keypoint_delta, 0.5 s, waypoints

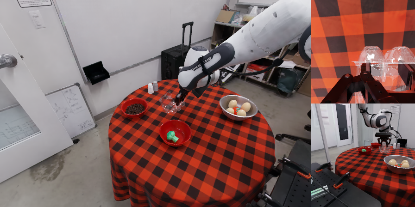R 121 570 708, -17 97 14, -61 1 -79, 44. Camera 651, -2 63 78, 100 4 0

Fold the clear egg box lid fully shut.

R552527458491501496498499502
